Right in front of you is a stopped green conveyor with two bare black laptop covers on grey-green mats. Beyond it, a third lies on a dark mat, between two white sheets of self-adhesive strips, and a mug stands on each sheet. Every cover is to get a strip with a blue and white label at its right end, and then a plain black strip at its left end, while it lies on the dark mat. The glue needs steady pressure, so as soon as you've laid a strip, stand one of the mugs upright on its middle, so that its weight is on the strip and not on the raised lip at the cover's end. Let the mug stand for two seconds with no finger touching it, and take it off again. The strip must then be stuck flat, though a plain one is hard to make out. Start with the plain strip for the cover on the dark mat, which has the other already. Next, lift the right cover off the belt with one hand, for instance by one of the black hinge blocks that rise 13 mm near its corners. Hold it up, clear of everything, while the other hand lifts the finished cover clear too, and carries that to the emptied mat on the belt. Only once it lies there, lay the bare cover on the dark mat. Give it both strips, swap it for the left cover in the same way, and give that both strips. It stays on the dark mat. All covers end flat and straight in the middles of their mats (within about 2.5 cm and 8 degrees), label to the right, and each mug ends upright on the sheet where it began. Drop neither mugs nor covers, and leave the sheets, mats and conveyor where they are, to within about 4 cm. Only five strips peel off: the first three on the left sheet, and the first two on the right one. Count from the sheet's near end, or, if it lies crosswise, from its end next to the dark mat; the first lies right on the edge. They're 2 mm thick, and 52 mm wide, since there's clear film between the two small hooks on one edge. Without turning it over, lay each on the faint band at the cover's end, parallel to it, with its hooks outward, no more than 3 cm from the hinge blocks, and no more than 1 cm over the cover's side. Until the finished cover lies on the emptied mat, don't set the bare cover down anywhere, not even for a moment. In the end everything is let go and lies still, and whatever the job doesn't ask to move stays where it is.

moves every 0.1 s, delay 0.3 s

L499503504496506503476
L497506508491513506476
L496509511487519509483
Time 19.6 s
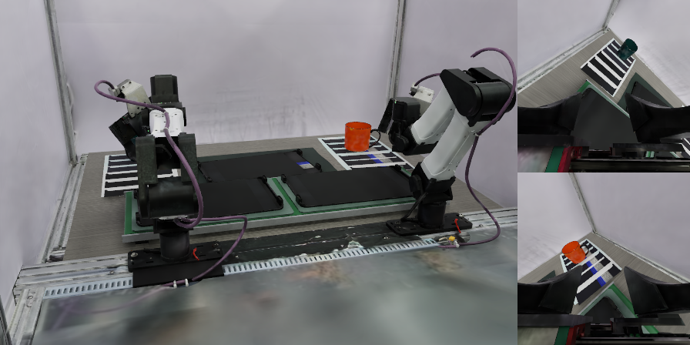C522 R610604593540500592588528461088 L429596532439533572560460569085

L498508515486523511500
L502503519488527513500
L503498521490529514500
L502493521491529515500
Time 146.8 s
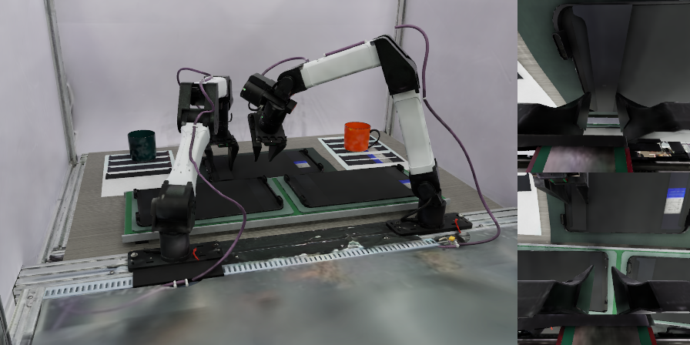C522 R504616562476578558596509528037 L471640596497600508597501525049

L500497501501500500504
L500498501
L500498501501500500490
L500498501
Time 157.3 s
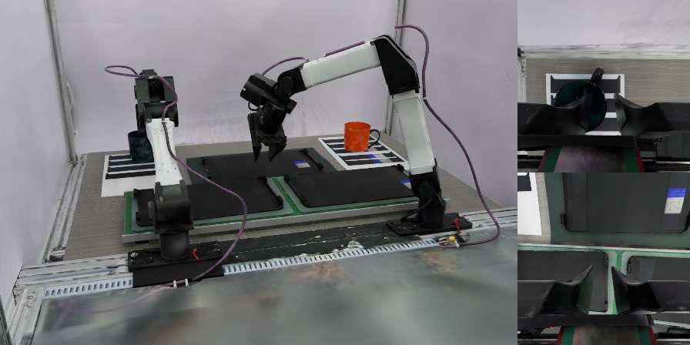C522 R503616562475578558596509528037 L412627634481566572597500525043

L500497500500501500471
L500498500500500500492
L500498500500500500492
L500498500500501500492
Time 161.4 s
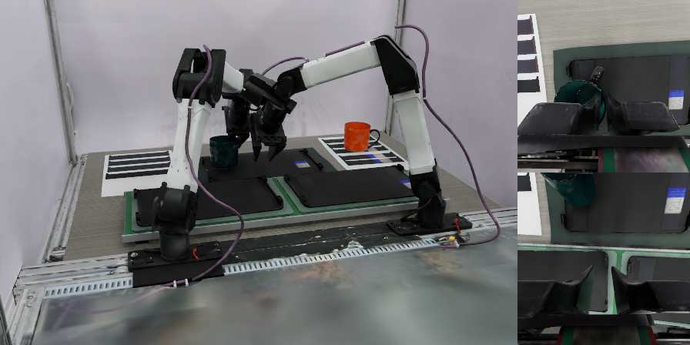C522 R503616562475578558596509528037 L482623608484571568598502521009

L493488505507496502492
L493488505507496502492
L494486505506497501492
L496485504506498500492
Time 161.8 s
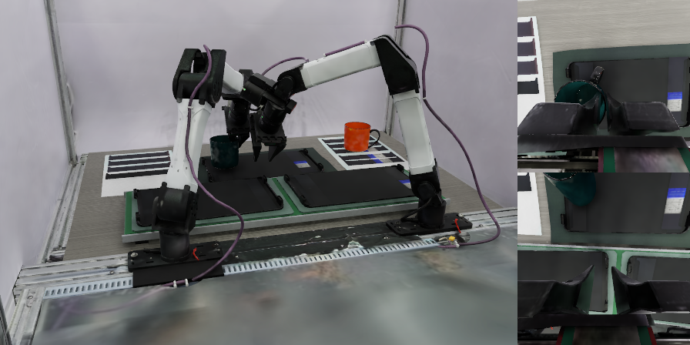C522 R503616562475578558596509528037 L482623608484570569598501522009

L498486503504499500492
L499493501503499500492
L500502499
L501510498
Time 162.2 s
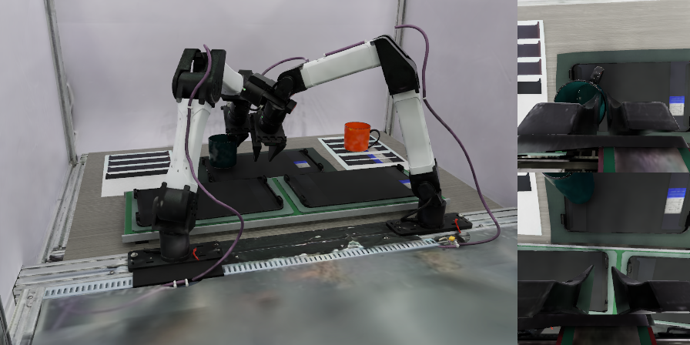C522 R503616562475578558596509528037 L481621609481567572597502524009

L501515496
L502515496
L503514497
L503511498
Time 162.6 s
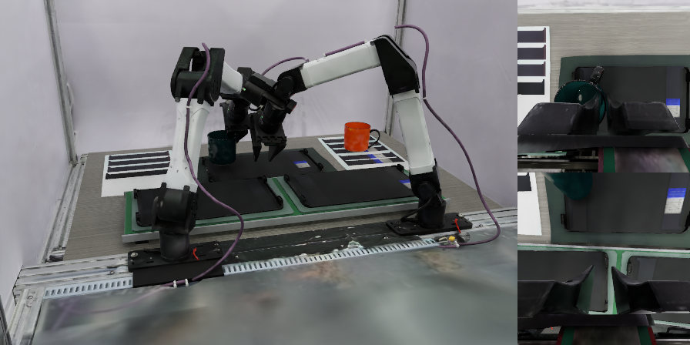C522 R503616562475578558596509528037 L480620609480565573597501526009

L504508498
L504506499
L504506499
L504506498
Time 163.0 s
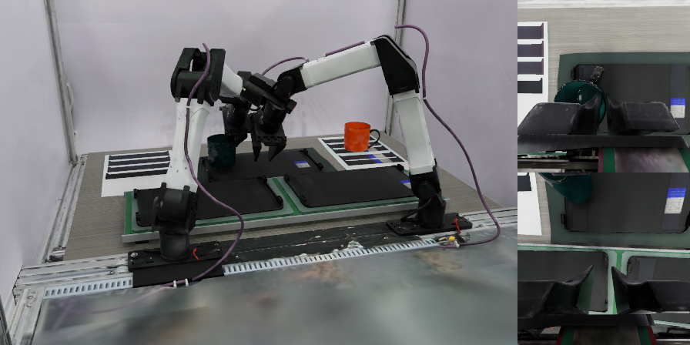C522 R503616562475578558596509528037 L480622609480565573597501526009

L504507498
L504506498
L503506498
L502506498
L501506498
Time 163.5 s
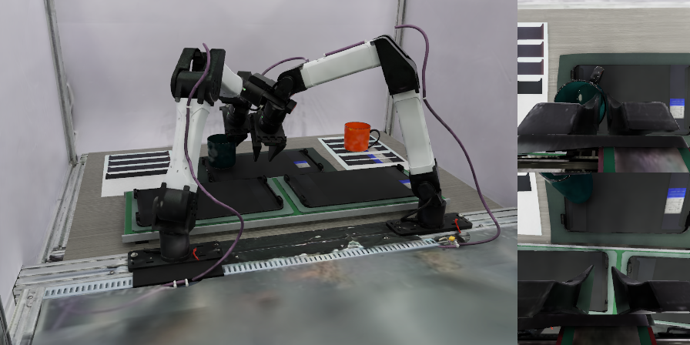C522 R503616562475578558596509528037 L480622609480565573597501526009

L500506499
L500506499
L500506499
L500505499
L500506499
L500505499
L500505499
L500505499
L500505499
L500505499
L500505499
L500505499
L499504499
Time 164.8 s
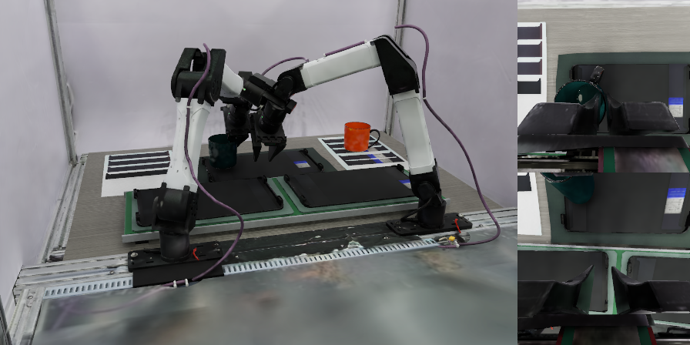C522 R503616562475578558596509528037 L481622609480565573597501525009

L499503499
L500503499
L500502500
hold
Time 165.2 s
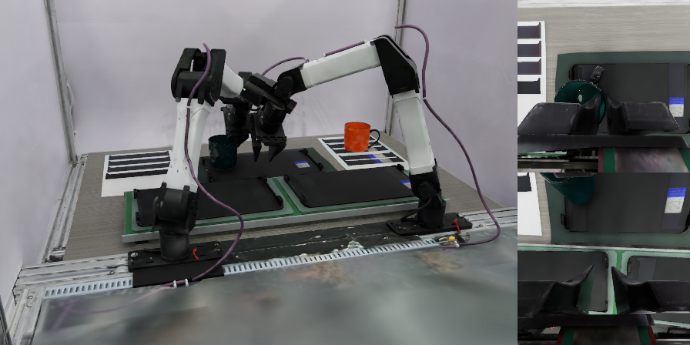C522 R503616562476578558596510528037 L481623608481566573597501525009

hold
L500500500500500500540
L500500500500500500540
L500500500500500500538
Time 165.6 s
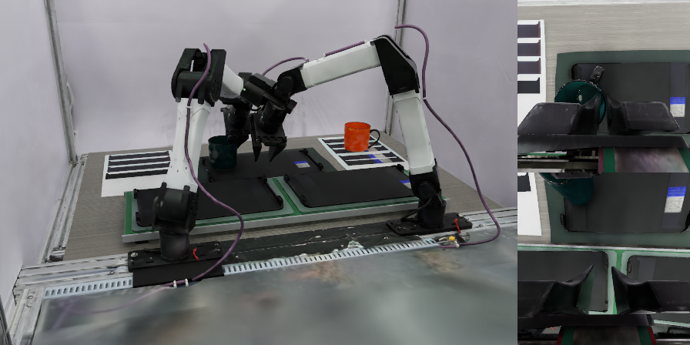C522 R504616562476578558596509527037 L481623608480566573597501525009

L500500500500500500507
hold
hold
hold
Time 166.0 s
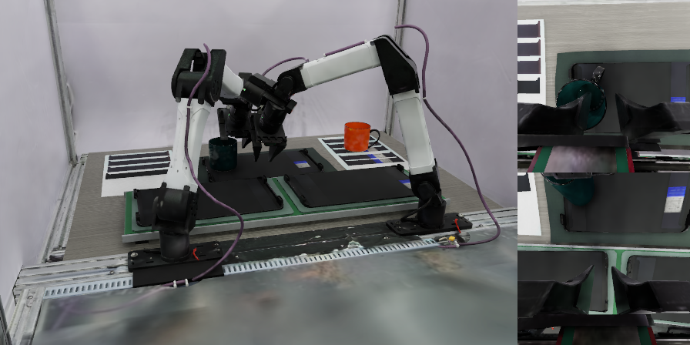C522 R504616562476578558596509527037 L481623608480566573597501525051

hold
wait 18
L500500500500500500460
L500500500500500500460
L500500500500500500460
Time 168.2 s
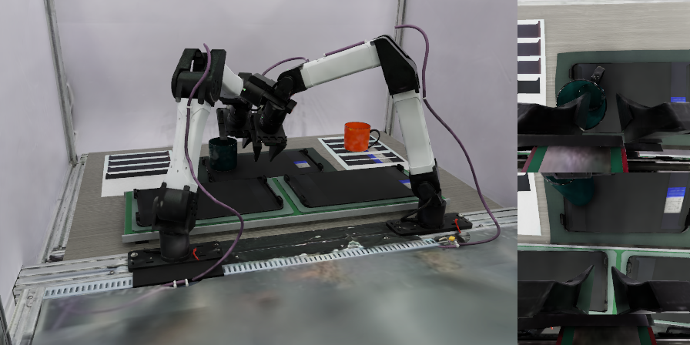C522 R504616562476578558596509528037 L481623608480566573597501525046

L500500500500500500487
L499500499500500500493
L499500499500500500493
L499500499500500500493
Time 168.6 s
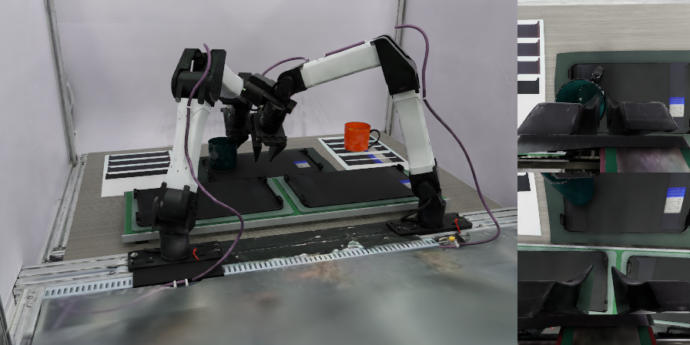C522 R504616562476578558596509528037 L481623609481566573597501525007

L500487498
L500473497
L500452496
L501432495
R503501499 L490428504504500499493
R505502498 L477432509506500499493
R506503497498501498500 L468445509505500499493
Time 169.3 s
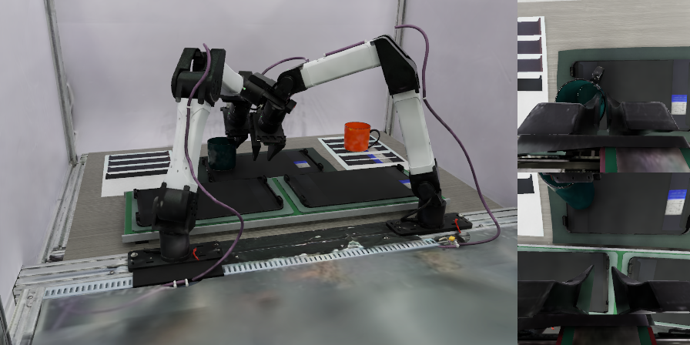C522 R502616562474577559595511529037 L480620607480569569597504525007

R506503497 L457458510504501500493
R506503498 L453464515505501500493
R505503498 L455469518506502500493
R504502498 L469470516506503499493
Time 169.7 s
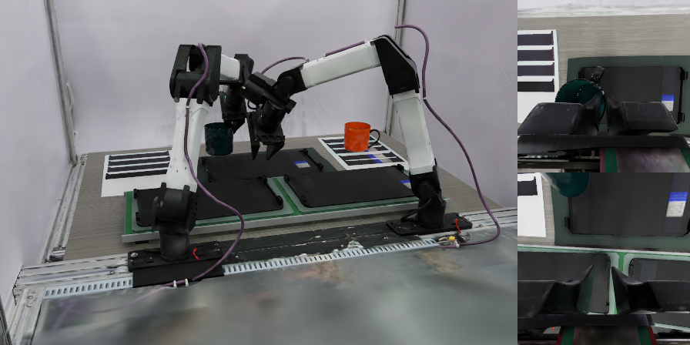C522 R502616562474577559595511529037 L472610610479570569596502527007

R503501498 L472474519506504500493
L470479521505504500493
L464485524505504500493
L471487520504504500493
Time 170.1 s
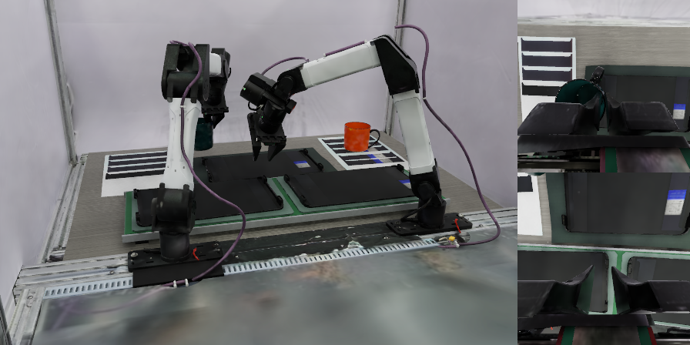C522 R503616562475578558595509529037 L460607613478569569596502528007

L466486519504503500493
L465483521505504501493
L462480525506504500493
L472480521506505501493
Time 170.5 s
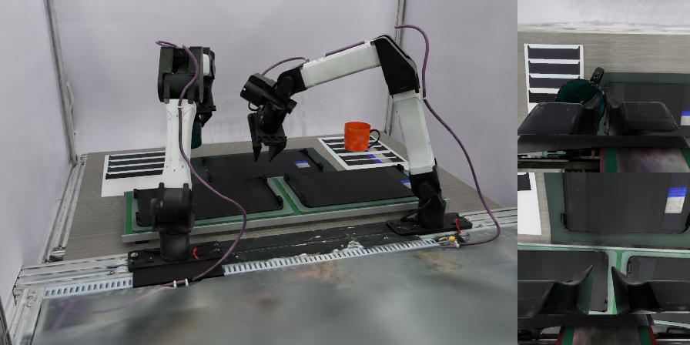C522 R503616562475578557596510528037 L448610617479570568596501528007

L468482519506504501493
L466483518505504501493
L461482522505504501493
L470481521506504501493
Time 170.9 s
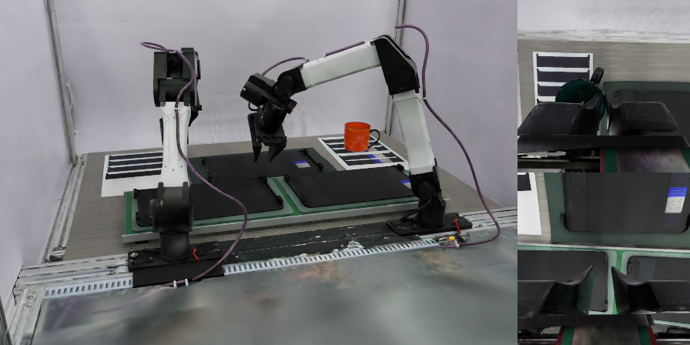C522 R503616562475578557596510528037 L438611622480570569596501528007

L466483518506503501493
L466484516506503501493
L461482521507504501493
L470481519508504502493
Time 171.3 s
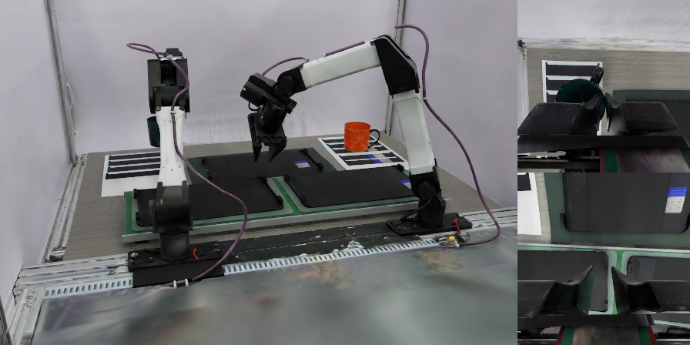C522 R503616562475578557596510528037 L428612626480569569596501528007

L471492515507504502493
L475502510506504502493
L476504514507504502493
L484507516507504502493
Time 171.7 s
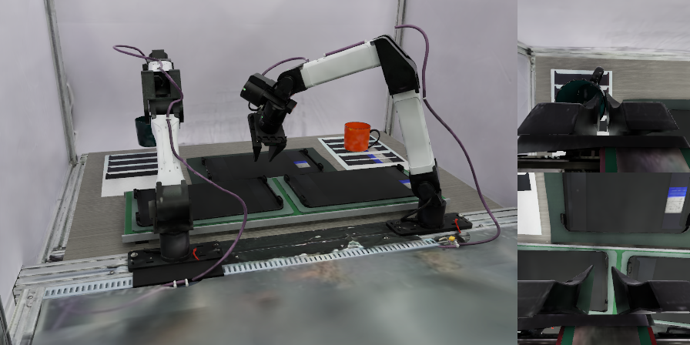C522 R503616562475578557596510528037 L417613631479568570596500528008

L491508514505504501493
L495504512505503501493
L497498512505503501493
L497490512506503502493
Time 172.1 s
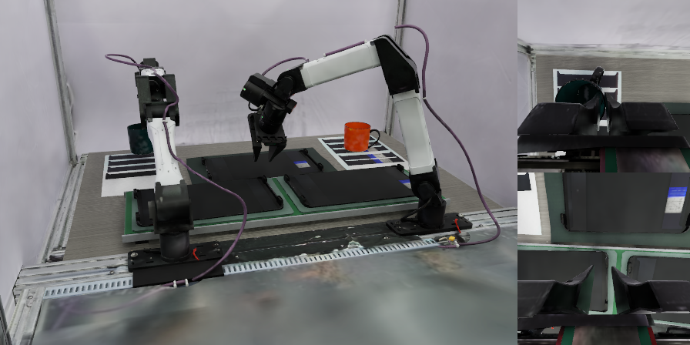C522 R503616562475578557596510528037 L413621631480570569596500528007

L497485512507503502493
L497483512508503502493
L496482512508503502493
L497483511508503502493
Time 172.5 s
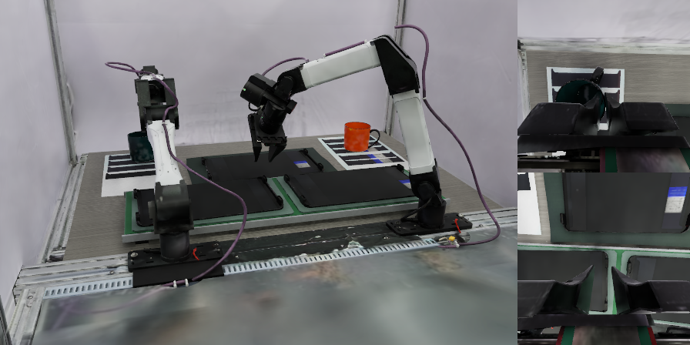C522 R504617562476578557596509528037 L413625631481571567596500527008

L497483511507503502493
L497484510507502502493
L497486507505501501493
L497488505504500501493
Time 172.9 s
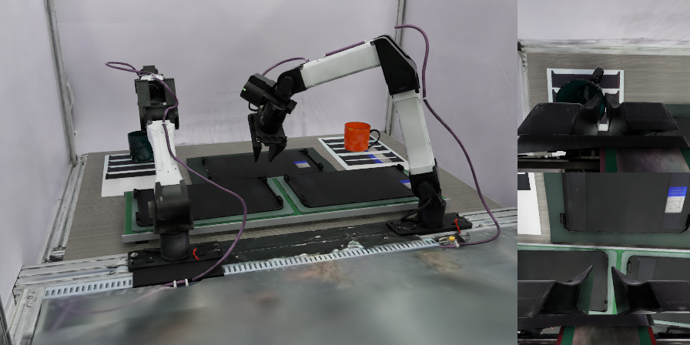C522 R504617562475578557596509528037 L413624633482569570597500525008

L498493501
L498497500
L499500499
L501503495
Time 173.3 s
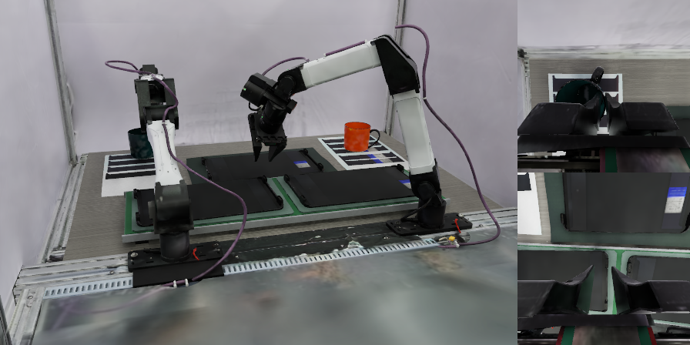C522 R504616562475578557596510528037 L412623634482568571597500525008

L501501494
L501500494
L502499493
L502499493
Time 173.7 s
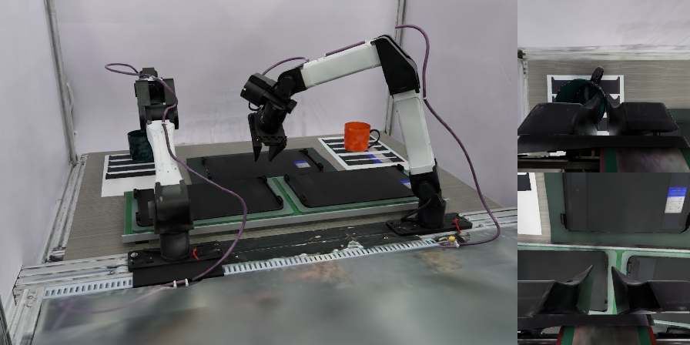C522 R504616562475578557596510528037 L412625635481566573597500524008

L502499493
L502500493
L502500493
L502500493
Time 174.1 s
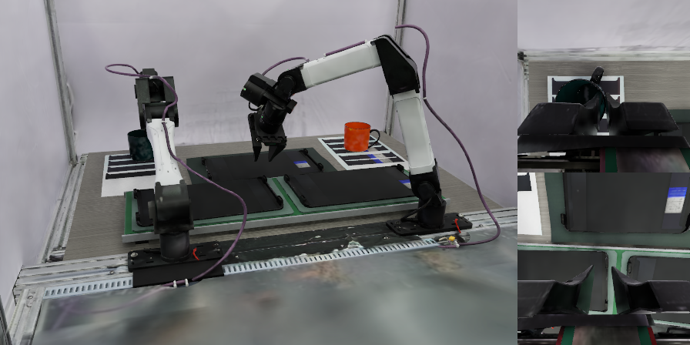C522 R503616562475578557596510528037 L412625635481565573597501524008

L502500493
L502500493
L502500493497499499493
L501500494497499499493
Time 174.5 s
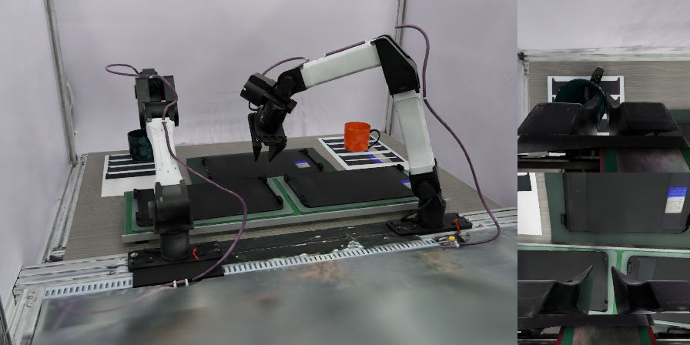C522 R503616562475578557596510528037 L412625634481565574597501524008

L501500495
L501500495
L501500496
L501499497
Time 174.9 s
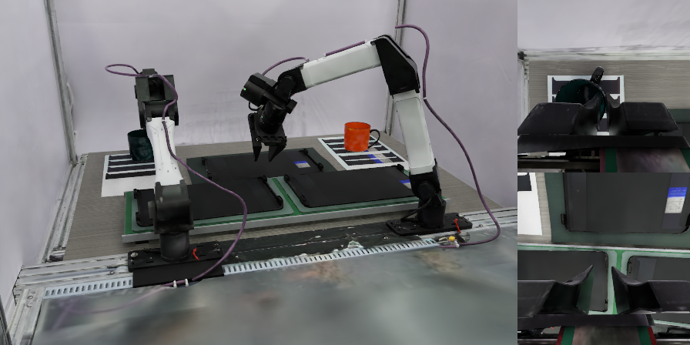C522 R503616562475578557596510528037 L412625634481565574597501524007

hold
hold
hold
hold
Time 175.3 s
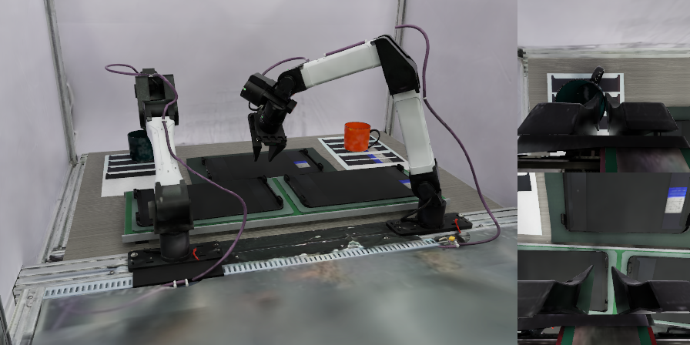C522 R503616562475578557596510528037 L413626633482567572597500524007

hold
L500499501501500500532
L500499502501500500532
L499499502501500500527
L499498503
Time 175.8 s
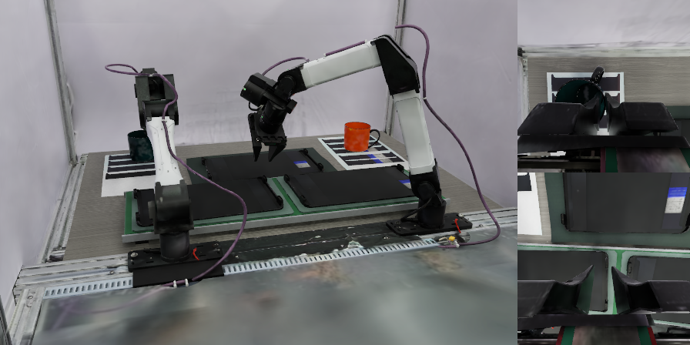C522 R503616562475578557596510528037 L413626632482567572597500524010

L499498503
L499498503
L499499503
R501511502499500496500 L500486501
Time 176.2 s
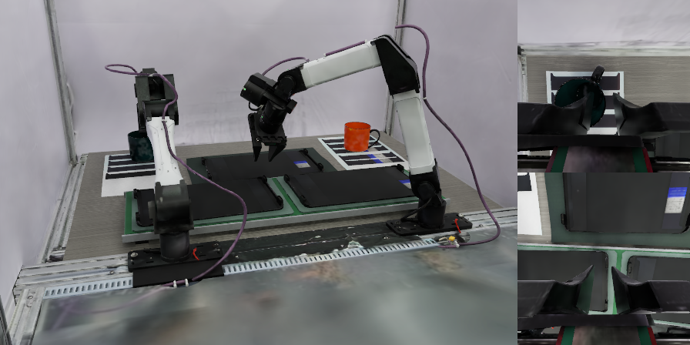C522 R503616562475578557596510528037 L413625632482567572597500525038

R502522504497500493500 L500472500
R502530504496500491500 L501461498502501501500
R502538503495500488500 L501458495502501501500
R503539503494500488500 L502467491501501500500
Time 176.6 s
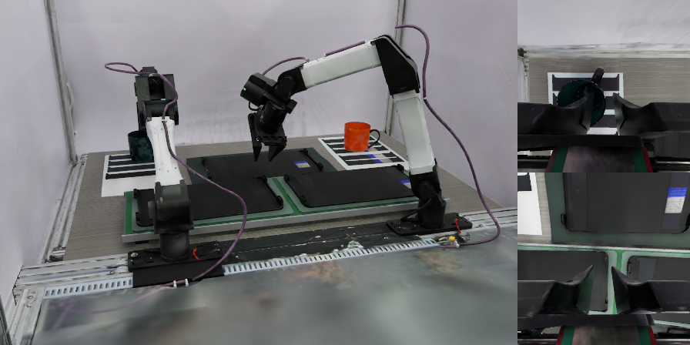C522 R503616562475578557596510528037 L412621633481566573597500525038

R503533502495500490500 L516479485496501499500
R503526501496500494500 L529486482493500497500
R502519501497500496500 L530492484493500497500
R502516502498500496500 L538506485491500497500
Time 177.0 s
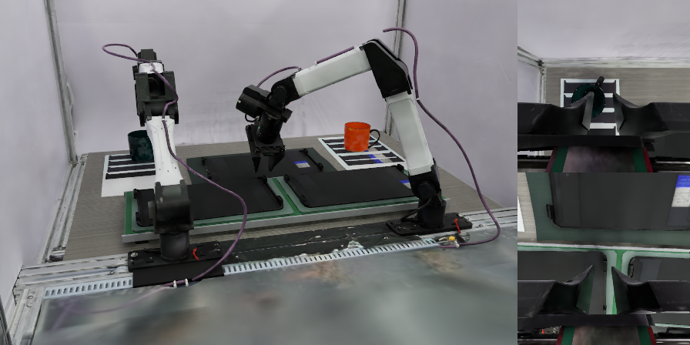C522 R504626561482582555596502528037 L412608633480562576597500525038

R502516502498500496500 L542518485490501497500
R503516502498500496500 L544530483488500497500
R503516502498500496500 L534532484488499497500
R503516502498500496500 L532533485490499498500
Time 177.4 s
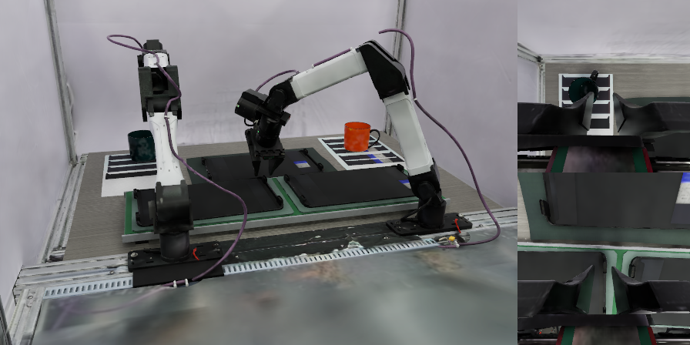C522 R504627561482582554596502528037 L421603630482565574597499524038

R503516502498500496500 L532533484491498498500
R503515501498500496500 L536536482491498498500
R502510501499500497500 L531525490495498499500
R501503500 L532521493497499499500
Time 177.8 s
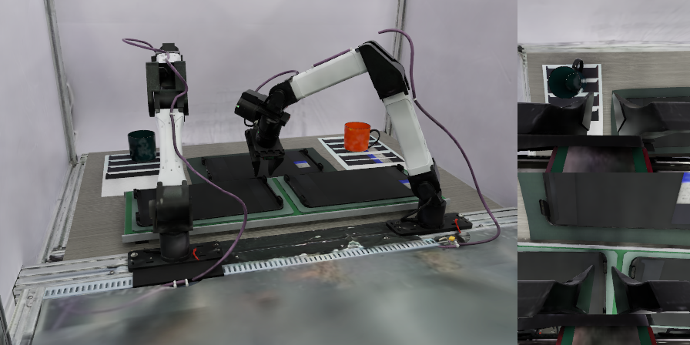C522 R504628561483583554596501528037 L432610625485572568597498523038

L528520494
R500498500 L526521491497498500500
R500498500 L524520492497498500500
L518516495
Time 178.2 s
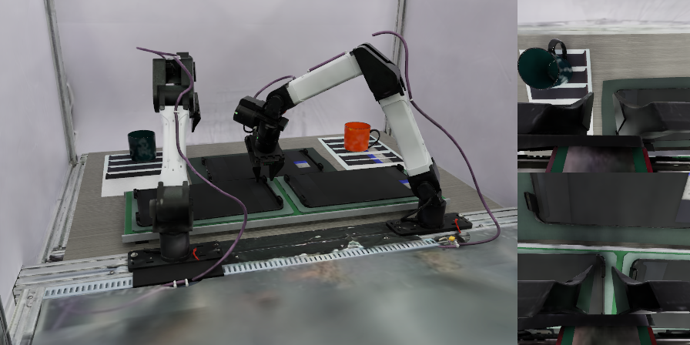C522 R505631562485584553596499528037 L443616622487576564597497523038

L514516495
L511516494
L510515494
L511514494498499501500
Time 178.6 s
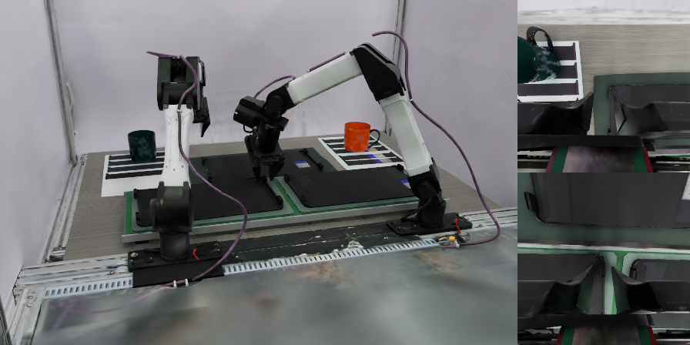C522 R505631562485584553596499528037 L449619620487577563597497524038

L512513495
L511513495
L511515494
L509514494
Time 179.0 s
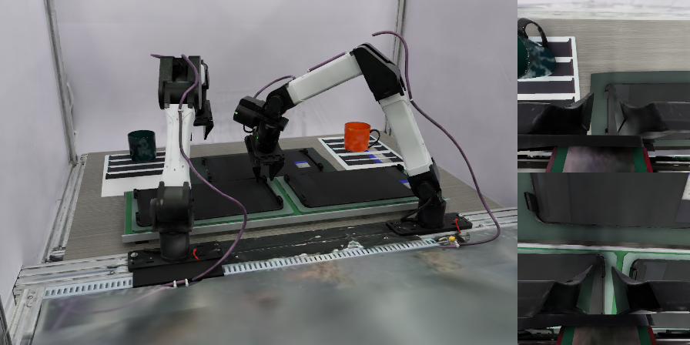C522 R505631562485584553596499528037 L452621620487577563597497524038

L507513495
L504511496
L503510496
L502510495
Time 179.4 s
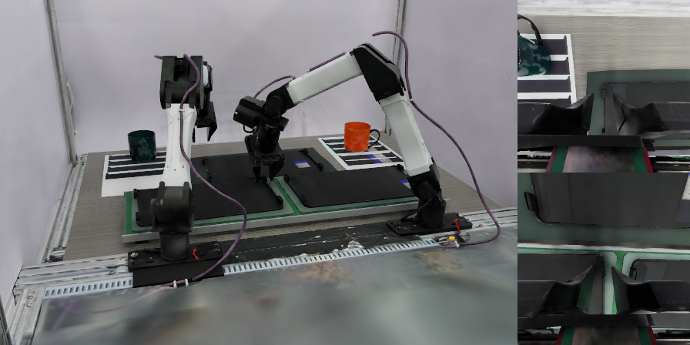C522 R505631562485584553596499528037 L454622619487577562597497524038

L502510495
L502509496
L502506498
L501503500
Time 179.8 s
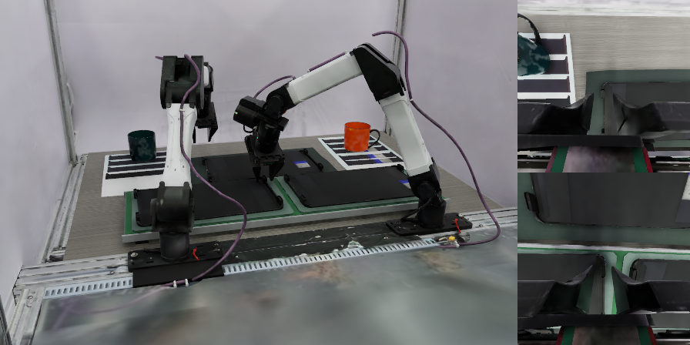C522 R505631562485584553596499528037 L454623618486577562597498525038

L500502500
hold
hold
hold
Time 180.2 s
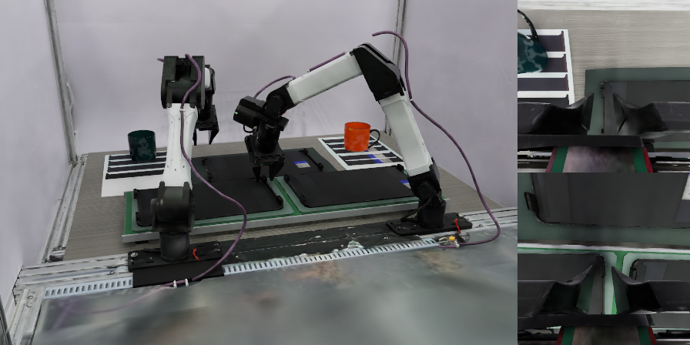C522 R505631562485584553596499528037 L455624618485578561597498525038

R500499500500500500462
R500499500500500500462
R500499500500500500477
R500499500500500500491
R500499500500500500491
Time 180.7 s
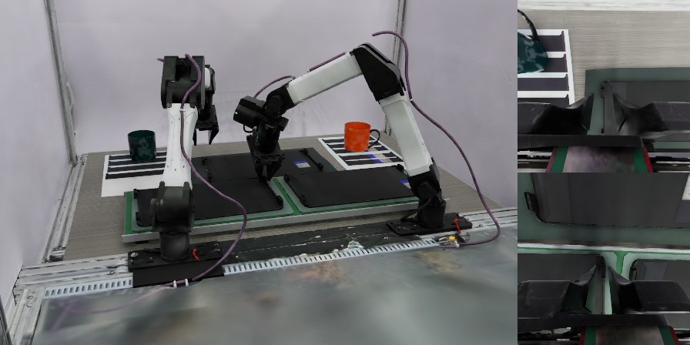C522 R504631562485584553596499528009 L455624618485578561597498525038

R500499500500500500491
R500486500 L499512498496500499500
R500473500 L499523496493500499500
R500459500499501501491 L499531495491500499500
R498450501499501503491 L499538494489500499500
R497447501498502505491 L499543494488500499500
